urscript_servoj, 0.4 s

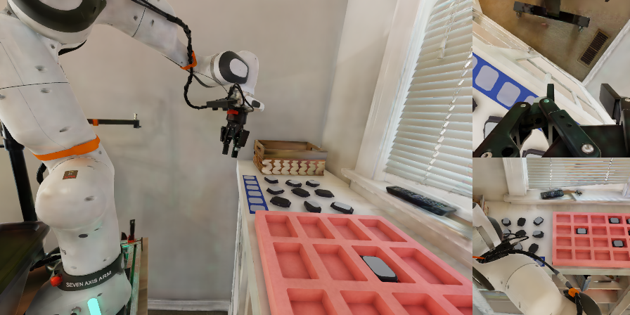R joints 8 -16 12 -122 2 96 4, 394 149 120, -18 -8 -98, -25 97 -4, 55. Camera 150 -474 286, 39 89 -26, 92 -38 7
servoj([0.1380, -0.2819, 0.2079, -2.1304, 0.0271, 1.6741, 0.0707])
rq_move(95)

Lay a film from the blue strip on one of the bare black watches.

servoj([0.1114, -0.3709, 0.1119, -2.2713, -0.0347, 1.7905, -0.2070])
rq_move(96)
